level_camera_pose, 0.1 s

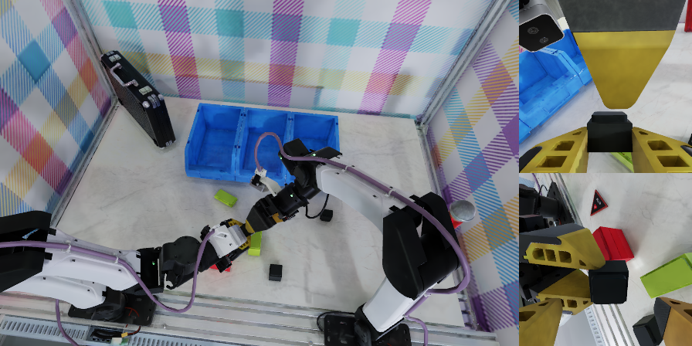R 12 687 322, -69 66 -30, 45 71 54, 71. L -24 701 307, 75 26 61, 56 25 -79, 31. Camera 833, 2 82 57, 100 -2 0
R503672330431566470545571554071 L494675327575526561556525421031

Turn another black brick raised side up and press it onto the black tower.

R500673331431568474546569556072 L494675327575526561556525421024
